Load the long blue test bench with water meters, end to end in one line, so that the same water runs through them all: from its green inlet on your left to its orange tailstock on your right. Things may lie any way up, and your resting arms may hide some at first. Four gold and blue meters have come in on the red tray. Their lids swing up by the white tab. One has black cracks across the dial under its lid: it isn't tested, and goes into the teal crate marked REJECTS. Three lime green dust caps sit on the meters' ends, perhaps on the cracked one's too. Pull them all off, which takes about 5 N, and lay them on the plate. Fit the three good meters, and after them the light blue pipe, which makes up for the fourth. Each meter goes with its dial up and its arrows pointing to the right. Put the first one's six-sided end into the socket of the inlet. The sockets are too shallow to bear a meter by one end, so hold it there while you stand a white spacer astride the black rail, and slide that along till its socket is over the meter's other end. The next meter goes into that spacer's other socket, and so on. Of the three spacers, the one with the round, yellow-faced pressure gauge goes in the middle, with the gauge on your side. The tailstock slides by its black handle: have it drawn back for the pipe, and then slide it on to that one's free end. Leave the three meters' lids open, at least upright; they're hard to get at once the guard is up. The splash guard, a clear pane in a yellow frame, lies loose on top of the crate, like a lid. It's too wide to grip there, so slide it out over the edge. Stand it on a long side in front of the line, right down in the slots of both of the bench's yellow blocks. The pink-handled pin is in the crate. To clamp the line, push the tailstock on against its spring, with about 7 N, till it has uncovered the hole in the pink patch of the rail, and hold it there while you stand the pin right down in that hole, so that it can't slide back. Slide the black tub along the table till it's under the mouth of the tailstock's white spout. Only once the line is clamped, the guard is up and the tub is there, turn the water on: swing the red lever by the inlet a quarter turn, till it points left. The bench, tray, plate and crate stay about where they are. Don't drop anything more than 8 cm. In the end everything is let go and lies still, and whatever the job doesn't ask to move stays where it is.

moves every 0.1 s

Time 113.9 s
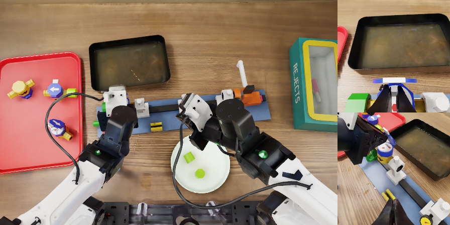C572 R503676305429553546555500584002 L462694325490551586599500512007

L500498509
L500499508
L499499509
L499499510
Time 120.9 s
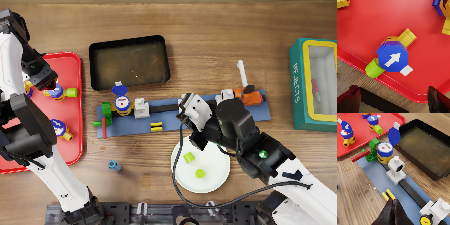C572 R503676305429553546555500584002 L404699340500600500429500570064

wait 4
L501516497499502499500
L501529495
L503537491497503498500
L503530490496503498500
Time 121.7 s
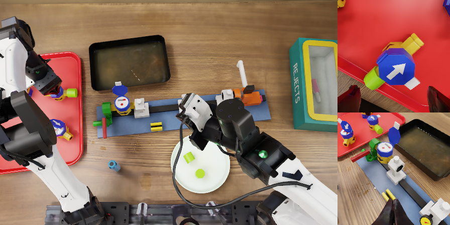C572 R503676305429553546555500584002 L405707339500600499429501570064

L501524493498502499500
L500523495
L500521494
L500519494
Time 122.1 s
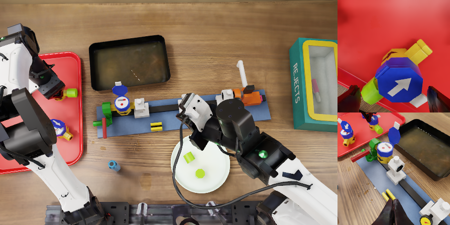C572 R503676305429553546555500584002 L405712338500600498429501571064

L499516495
L499513495
L498511497
L497510500
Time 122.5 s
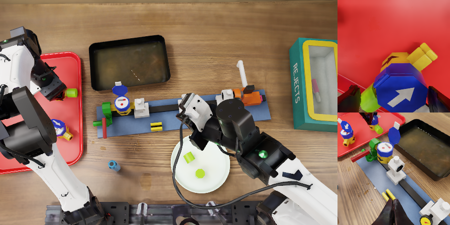C572 R503676305429553546555500584002 L405716338501600498429502571064

L496511502501500500500
L495509504
L496505501
L497504498
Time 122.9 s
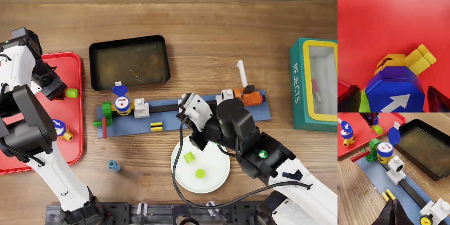C572 R503676305429553546555500584002 L405718339500600499429501571064

L497503498
L497503498
L497503498
L497503498
L498503498
L500503498
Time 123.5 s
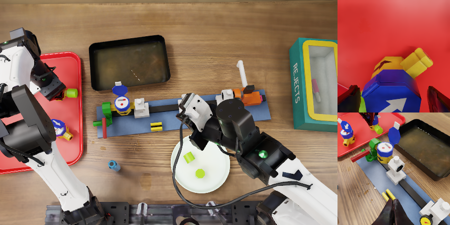C572 R503676305429553546555500584002 L404718339500600499429501571064

L501502498
L501502499
hold
hold
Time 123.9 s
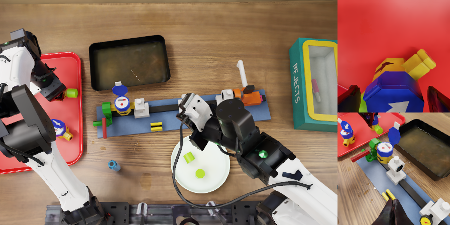C572 R503676305429553546555500584002 L404719339500600499430501571064

hold
hold
L500500500500500500469
L500500500500500500469
L500500500500500500486
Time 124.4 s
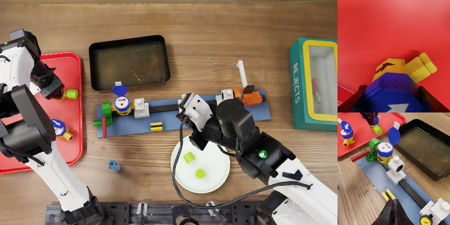C572 R503676305429553546555500584002 L404719339501600499430501571046

L500500500500499500489
L501500500500499500489
L501500500500500500489
R495495508499505502540 L501485502502500501490
R490489515499509504540 L501470504504501502490
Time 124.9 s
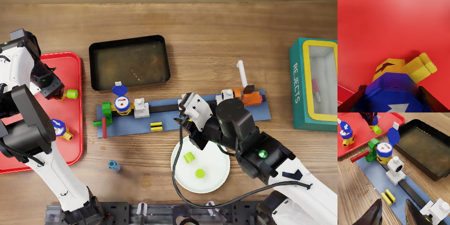C572 R503676306430553547555500583023 L404719339501600499430501571046

R486484522498513506527 L500456508506501503490
R488487517497511505509 L499452512508501503490
R490491516496512505505 L504443523512505504490
R490493515496513505500 L513439526513508502490
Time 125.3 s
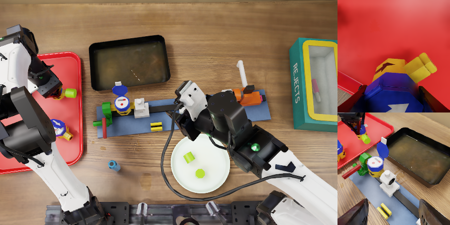C572 R499672312434551555565503576050 L405712338502600497430503571046

R488493516495515506500 L520436528513510501490
R491494513496513505500 L520443526512510501490
R490493517495515506500 L526455528512513499490
R488492520495518507500 L532465528511516497490
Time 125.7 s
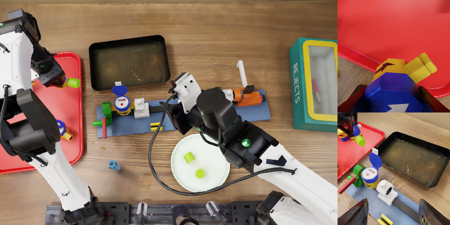C572 R496670317439551561574509566050 L411703344503600502438501578046

R489493518495516506500 L529471525510515497490
R491495518494518506500 L533472524510516496490
R492496519493519506500 L536472522510517495490
R492499516494517505500 L533474520509516496490
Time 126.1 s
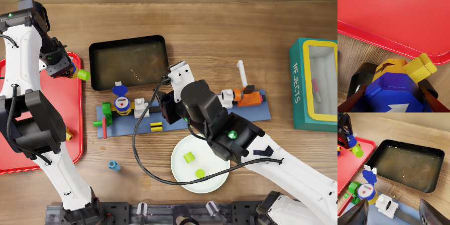C572 R493667323447551568583516553050 L421698350508599507450498587046

R494500515494518505500 L537473520510517495490
R495499514494519506500 L539472519510518495490
R495497513496517506500 L535473517509516495490
R497499508497512505500 L538472515509517495490
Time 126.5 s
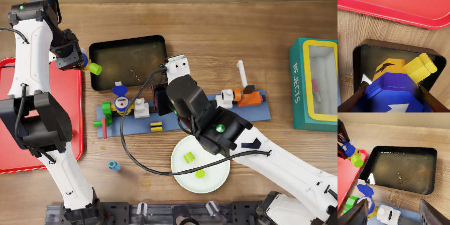C572 R491667327456552573590522538050 L431693354514598511465494593046

R499501504498508503500 L541471514510518494490
R499502501499504502500 L537473512509516495490
R497503500 L538468509511516495490
R497504499 L537463506512516495490
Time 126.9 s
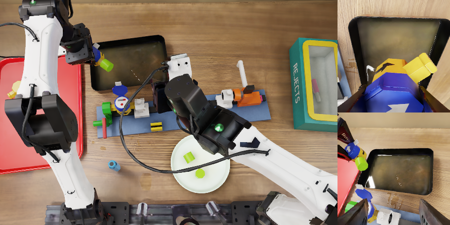C572 R492666328458552575591524534050 L441689356521597513479491597046

R496504499 L538458504513516495490
R497503499 L542453502515518494490
R498502500 L546450500516519493490
L540451498515517494490
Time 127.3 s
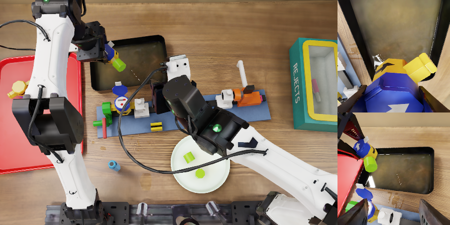C572 R491667328459552575591525533050 L453686356528595514495487599046

L541454492513517494490
L542459486511518493490
L537463486510516494490
L537463486511516493490
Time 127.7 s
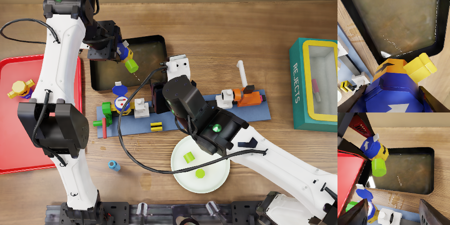C572 R491667328459552575591525533050 L463681354535593514509482598046

L533464486511515493490
L532465486511514494490
L529465488511513494490
L525468489510512494490
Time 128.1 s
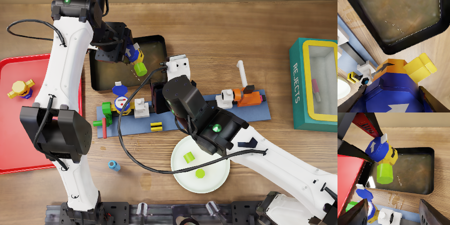C572 R491667328459552575591525533050 L471678350540591512520478595046

L521472490509510495490
L519474491509509495490
L518474491508508495490
L517474491508508495490
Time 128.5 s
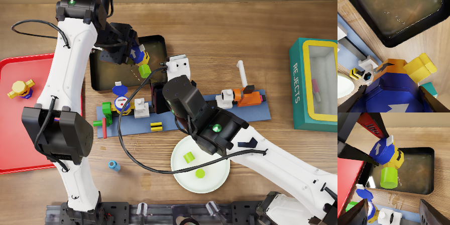C572 R491667328459552575591525533050 L475677349543590511526476593046

L517474490508507495490
L517474490508507495490
L515473491507506496490
L512473493507505496490
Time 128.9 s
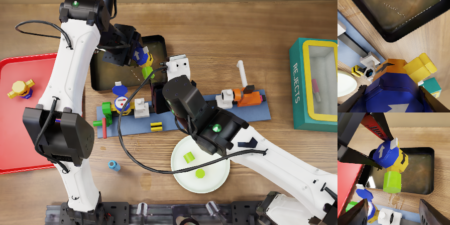C572 R491667328459552575591525533050 L477677348545589510530475592046

L509474494507504496490
L508474495507503497490
L508474495507503497490
L508474495507502497490
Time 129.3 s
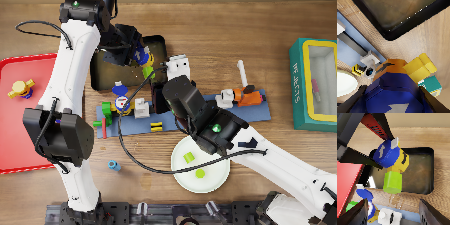C572 R491667328459552575591525533050 L478676347546588511531473591046

L507476495506502497490
L504483497504501498490
L502493500
L501499502
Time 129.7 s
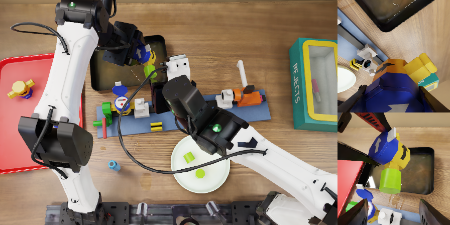C572 R491667328459552575591525533050 L479671346548587514531469590046

L501499502
L500499502
hold
L500502501
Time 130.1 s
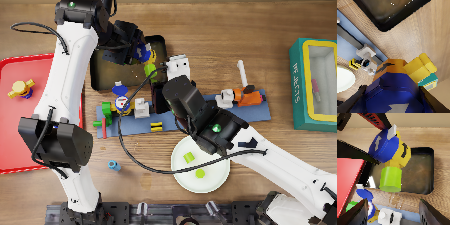C572 R491667328459552575591525533050 L479670346548587514532468589046

L500503501
L499503501
L499503501
L500502501
L500503501
R496513505501503499500 L500503501
R493524509502505499500 L500503500
R495531509501506497500 L500503500
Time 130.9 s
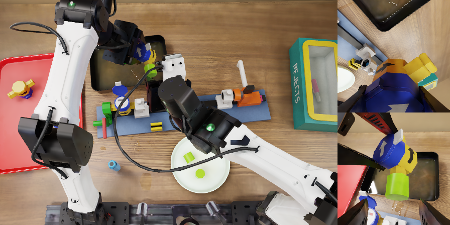C572 R488669330459548577591526533050 L479670346548587515531467589046

R498524509501506497500 L499503500
R498510511502505499500 L500503500
R497500511503505501500 L500503500
R497496511503504501500 L500503500
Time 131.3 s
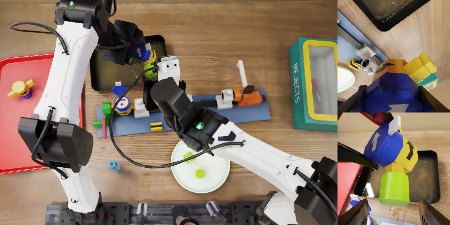C572 R486674333462548579592524530050 L479670346548587515531468589046

R497493509503503502500 L500503500
R498492509502502502500 L500503500
R499495509501502501500 L499502500
R500498510
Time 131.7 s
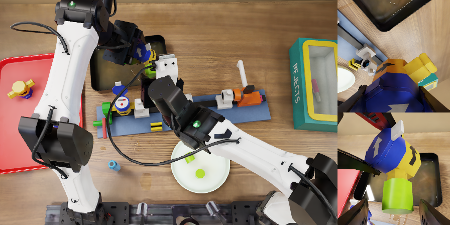C572 R485673334462547580592525529050 L479670346548587514532468589046

R501501510500502499500
R501501511
R502498510
R503496508
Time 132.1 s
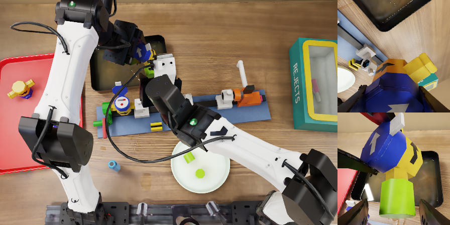C572 R484676336463548580593524528050 L479670346548587514532468589046

R502494507
R502493506
R502493506
R502494506
R502495505
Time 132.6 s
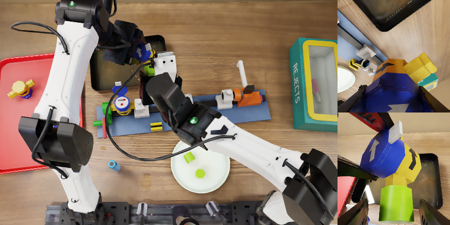C572 R484674337464547580593524528050 L479670346548587514532468589046

R502498502
hold
hold
R500500500500500499467
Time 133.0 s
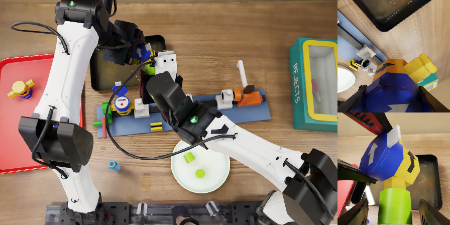C572 R484674337464547581593525528041 L479670346548587514532468589046

R500500500500500499467
R501500500500500499484
R500500500500500500490
R500500500500500500490
R500500500500500500490
R503503490
R505505482
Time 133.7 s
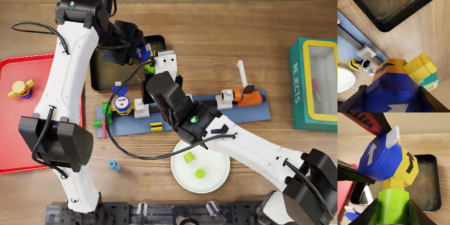C572 R485674337464547581593524527028 L479671346548587514532468589046

R509507479
R511507475499501499490
R511507477498501498490 L501498501
R511507480498502499490 L501497501
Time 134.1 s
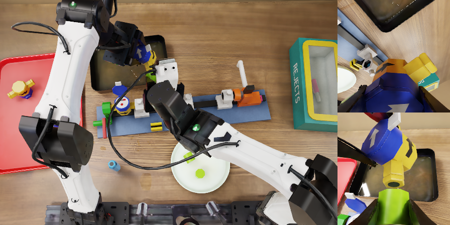C572 R486676333465548580594522528028 L479671346548587513532469590046

R510505484 L500497501
R507498483500501502490 L500498501
R505493480501500503490 L500497501
R505493483501500503490 L500498501
